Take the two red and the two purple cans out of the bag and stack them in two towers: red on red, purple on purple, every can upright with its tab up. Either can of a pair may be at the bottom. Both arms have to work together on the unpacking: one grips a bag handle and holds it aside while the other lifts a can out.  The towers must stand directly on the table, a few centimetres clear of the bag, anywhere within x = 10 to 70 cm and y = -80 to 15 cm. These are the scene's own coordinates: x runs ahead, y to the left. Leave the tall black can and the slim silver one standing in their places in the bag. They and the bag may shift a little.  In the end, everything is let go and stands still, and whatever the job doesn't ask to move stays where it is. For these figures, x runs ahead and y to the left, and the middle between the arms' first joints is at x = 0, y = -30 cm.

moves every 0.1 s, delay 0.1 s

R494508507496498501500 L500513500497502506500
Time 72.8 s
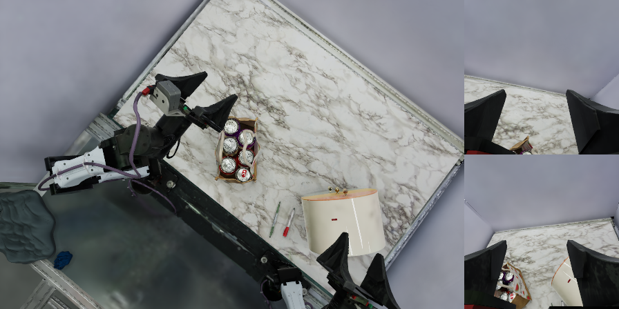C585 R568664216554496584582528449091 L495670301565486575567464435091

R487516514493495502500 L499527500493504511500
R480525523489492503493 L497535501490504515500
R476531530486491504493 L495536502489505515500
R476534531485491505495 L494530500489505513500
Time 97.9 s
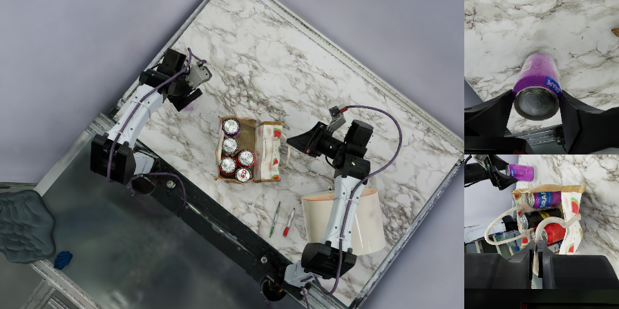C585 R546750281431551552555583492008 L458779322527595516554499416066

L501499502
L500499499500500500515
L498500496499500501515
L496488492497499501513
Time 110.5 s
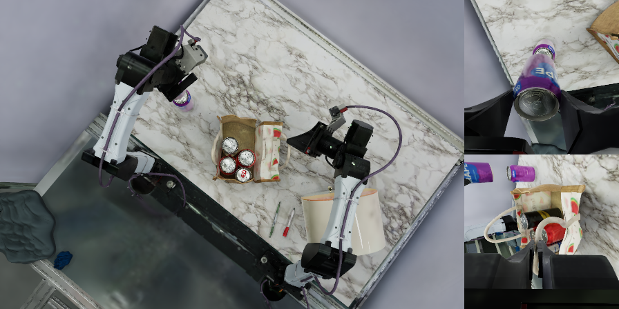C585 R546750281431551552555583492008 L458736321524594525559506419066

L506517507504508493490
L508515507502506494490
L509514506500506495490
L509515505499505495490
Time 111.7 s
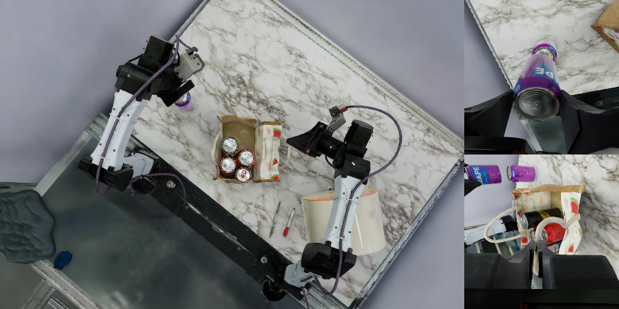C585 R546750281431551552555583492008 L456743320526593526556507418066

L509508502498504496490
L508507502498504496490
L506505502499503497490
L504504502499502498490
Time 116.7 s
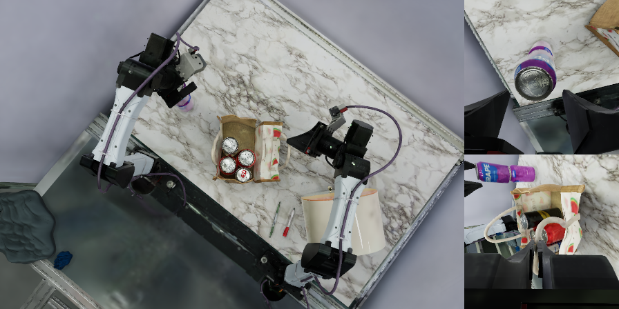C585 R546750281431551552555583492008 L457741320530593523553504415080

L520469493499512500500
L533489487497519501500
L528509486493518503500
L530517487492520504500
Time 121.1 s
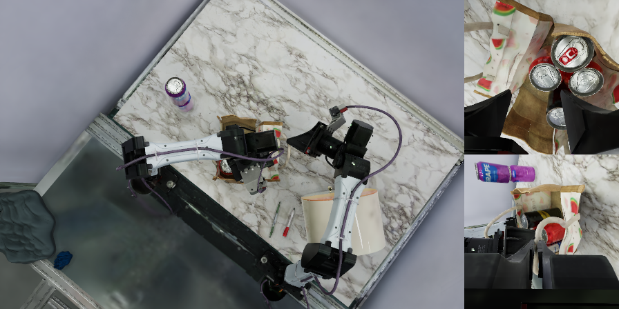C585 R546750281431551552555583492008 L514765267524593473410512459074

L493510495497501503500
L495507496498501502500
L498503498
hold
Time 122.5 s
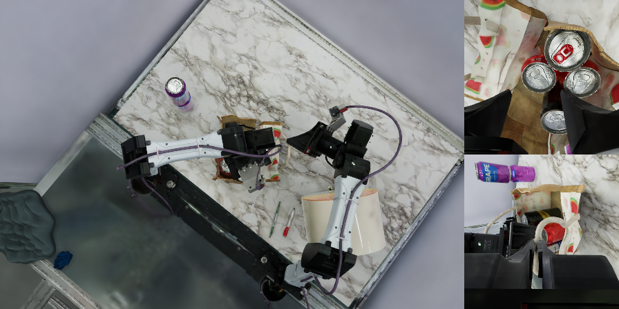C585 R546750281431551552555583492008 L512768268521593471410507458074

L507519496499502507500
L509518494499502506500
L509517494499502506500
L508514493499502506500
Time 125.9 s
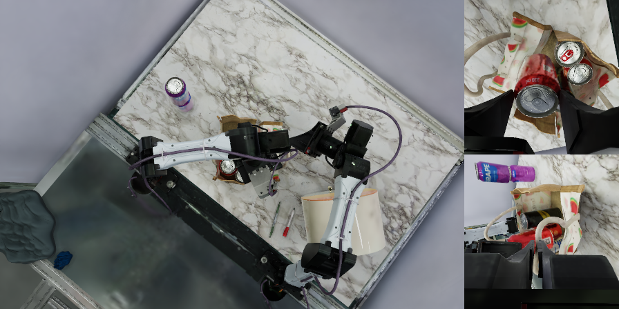C585 R546750281431551552555583492008 L517749264521593470410506457066

L470438525498474488490
L472455539500475490490
L474472545500478494490
L477482547501480496490
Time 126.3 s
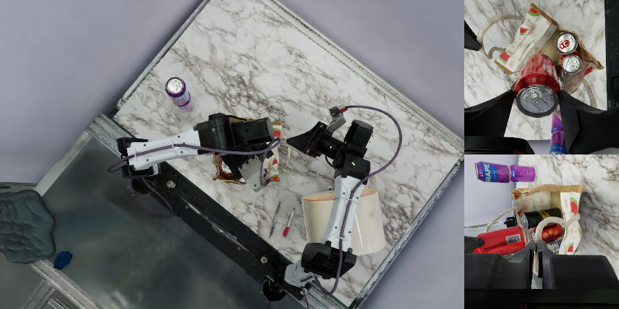C585 R546750281431551552555583492008 L511734270536590475422513438066

L479485546502481496490
L478485547502482496490
L481485536502486496490
L480485536502486496490
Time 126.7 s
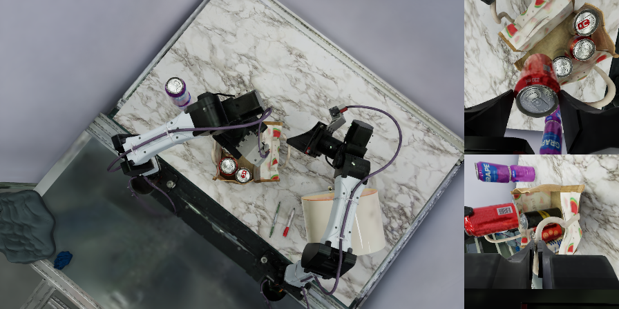C585 R546750281431551552555583492008 L507734284539590481435512425066

L481485536503486496490
L480485543503484496490
L483484537503486496490
L485485538503486496490
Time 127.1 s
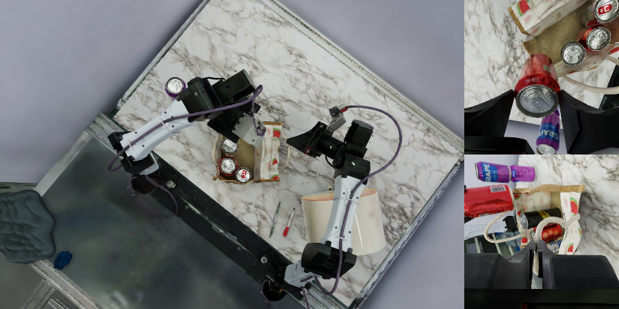C585 R546750281431551552555583492008 L503733295542590487446513417066

L486489539503486497490
L485492546502483498490
L486493540502485498490
L487496540501484498490
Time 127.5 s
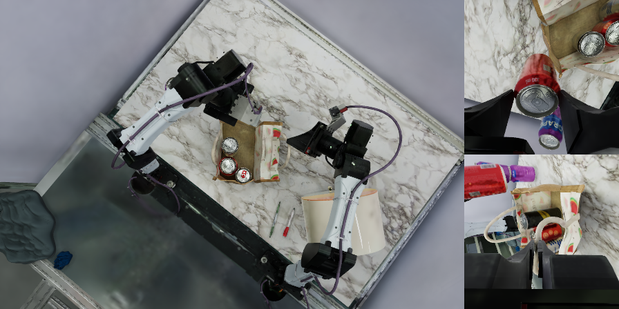C585 R546750281431551552555583492008 L500732306544590493457514411066

L487499539501483499490
L488499542501482498490
L491508544500479500490
L494516542498478502490
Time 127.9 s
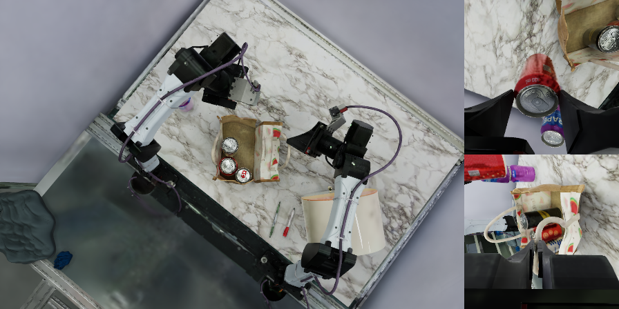C585 R546750281431551552555583492008 L497735316543590497470510405066

L497514533498481502490
L501519532499480503490
L504521532500478502490
L505522532501478502490
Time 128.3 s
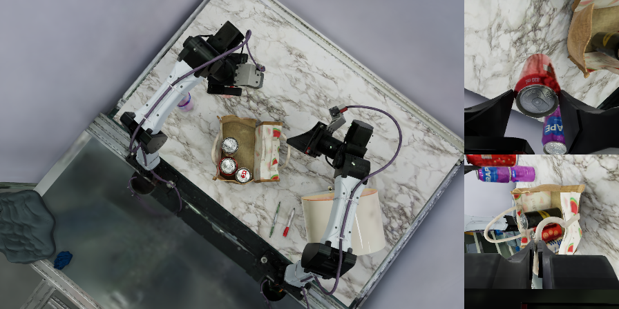C585 R546750281431551552555583492008 L498743324539592497485503401066

L503530529501478501490
L499538526501480501490
L496542523502480501490
L494539519503485500490
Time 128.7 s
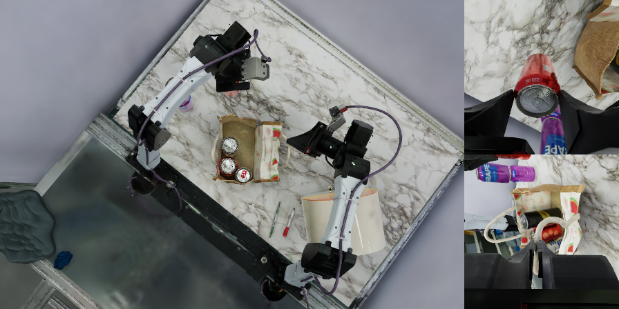C585 R546750281431551552555583492008 L501756328536593499500499400066

L493531516505490499490
L493517514506493498490
L491510512507495498490
L491504512507495498490
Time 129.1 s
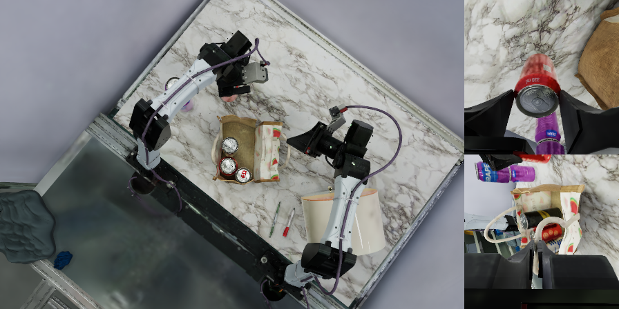C585 R546750281431551552555583492008 L500771329533594498506495400066

L490503510506495498490
L489499509506495499490
L489496509506495499490
L489494509506496499490
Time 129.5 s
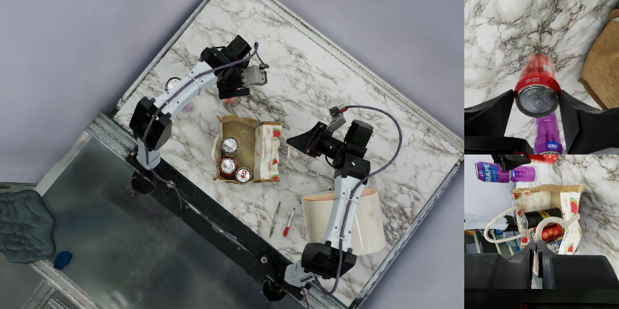C585 R546750281431551552555583492008 L500777328532595498506495400066

L489490509506496499490
L489492508505496499490
L488495508505496499490
L488495507505496500490
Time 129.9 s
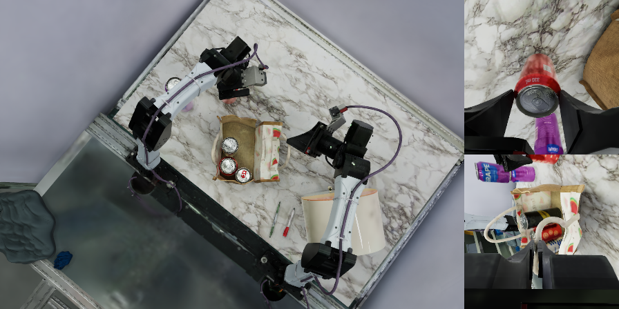C585 R546750281431551552555583492008 L500778328533594498507496400066

L488497507504496500490
L487500506503496501490
L487500506503496501490
L487500506503496501490
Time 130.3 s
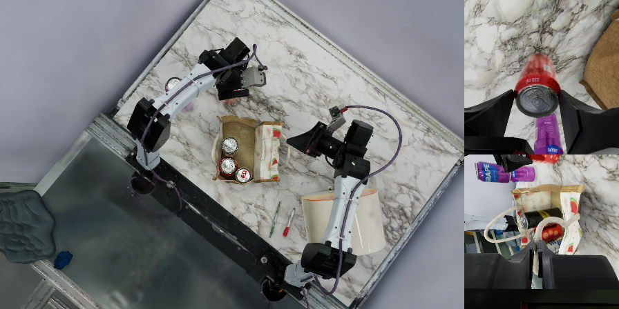C585 R546750281431551552555583492008 L500778328534594499506497400066

L488500507502496502490
L488500507502496502490
L488500507502496502490
L488500507502496502490
L488500506502496502490
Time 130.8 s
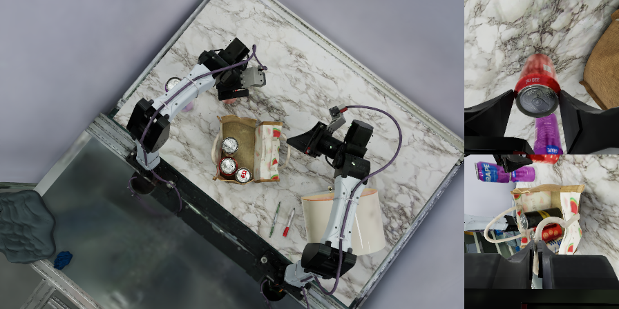C585 R546750281431551552555583492008 L500778328534594500507497400066

L488500506502496502490
L489500504502497502490
L491500503501498502490
L492501502
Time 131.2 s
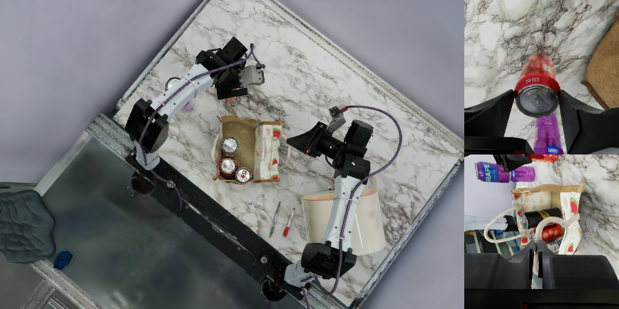C585 R546750281431551552555583492008 L499778329535594501509498400066

L493501501
L494501500
L496501499
L497500499
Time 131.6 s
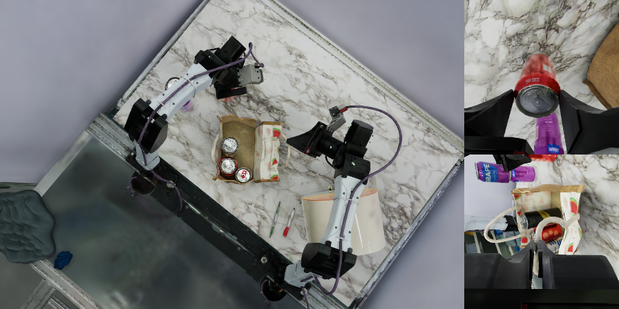C585 R546750281431551552555583492008 L498778330535594502510499401066

L498500498
L498500499
L498500499
L496501496499500502515
L494501494498500503515
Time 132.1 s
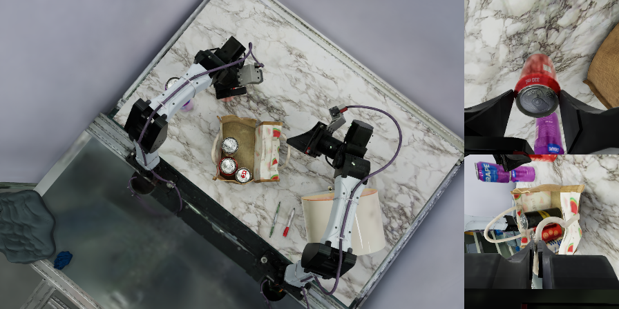C585 R546750281431551552555583492008 L498778330534594503511499401066

L491489490496500505514
L493474486494501504500
L498450486494504502500
L505430488496506500500
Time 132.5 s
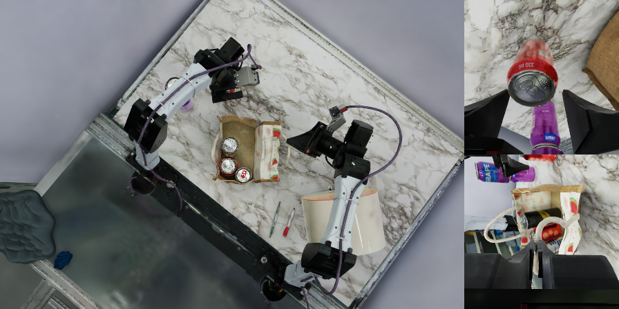C585 R546750281431551552555583492008 L492776328525597500512497401080

L517426483498513497500
L525434474499519496500
L531460463497525498500
L537480457496528499500
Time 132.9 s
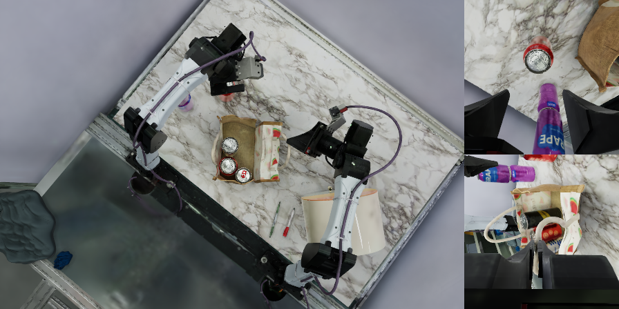C585 R546750281431551552555583492008 L495752327529595504504503400080

L529495466495522499500
L529501467495522498500
L531501465495524496500
L535501458495528495500
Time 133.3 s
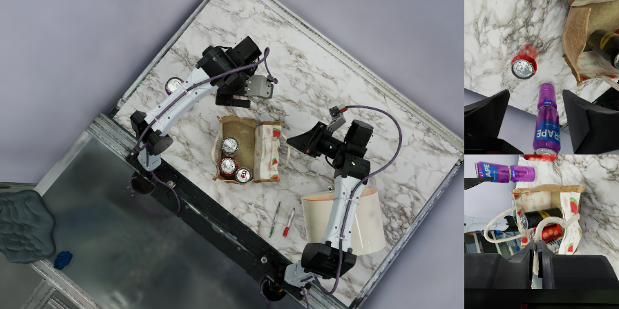C585 R546750281431551552555583492008 L501749318526596497483502402080

L538502451495531495500
L536502448495532495500
L530503448494531495500
L524504447494531496500
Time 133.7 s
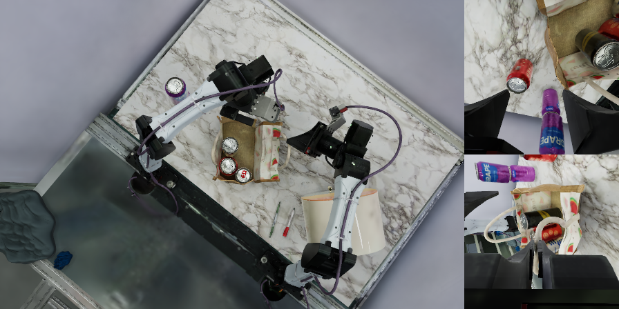C585 R546750281431551552555583492008 L508749306524597491457502410080

L518505444493531497500
L513502442493531496500
L509498440494531495500
L506495440494531493500
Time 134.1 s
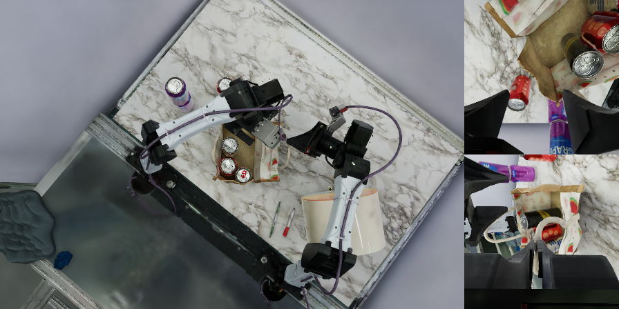C585 R546750281431551552555583492008 L511752293518597483434499425080

L505493439494532493500
L505497442494529493500
L506501448493525493500
L506505454493520494500
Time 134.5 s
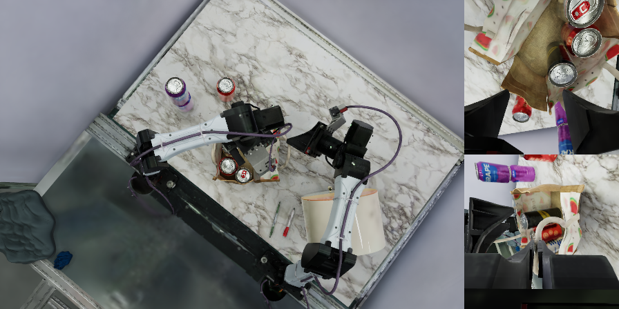C585 R546750281431551552555583492008 L510752279512597479416499446080

L508502463493515494500
L509502469493511494500
L508503473493508494500
L506504475493506495500
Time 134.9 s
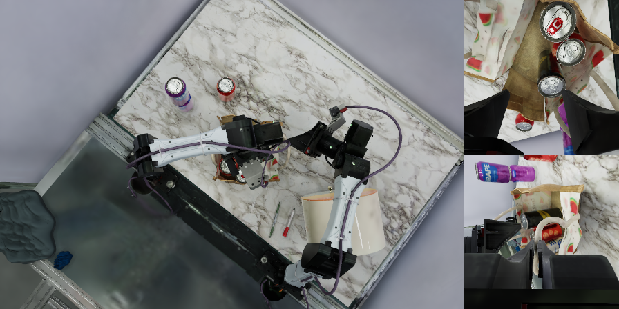C585 R546750281431551552555583492008 L508755272508597477410498457080

L506503476493505495500
L507501476493505494500
L507501477493504495500
L506501477493504495500
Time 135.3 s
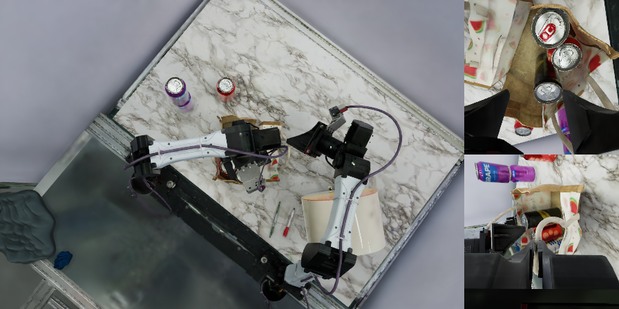C585 R546750281431551552555583492008 L507758269507597476408497460080

L507500478493504495500
L507499480493503495500
L508497481493502495500
L509496483493502495500
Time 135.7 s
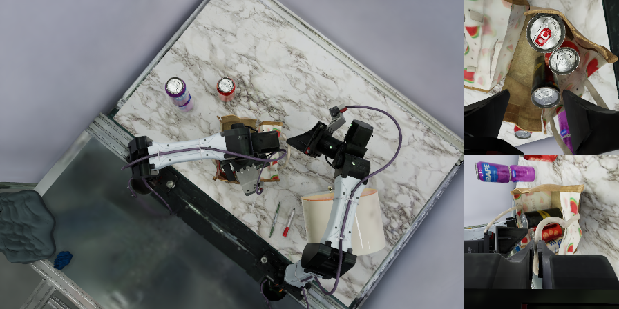C585 R546750281431551552555583492008 L507759268507597476408497461080

L508495483493502496500
L508495483493502496500
L507495483493502496500
L507496484493502496500
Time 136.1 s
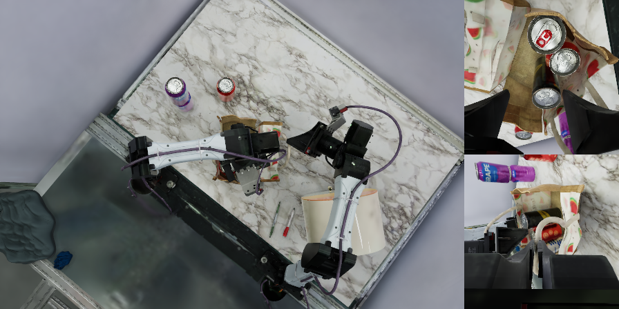C585 R546750281431551552555583492008 L507759267508597475408498462080

L506496488494501497500
L504496493496500498500
L502497497
L502497499
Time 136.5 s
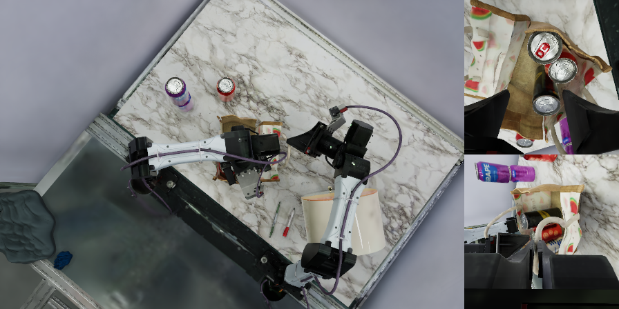C585 R546750281431551552555583492008 L508759264510595470407498464080

L502498500
L502498501
L501498501
L501498501
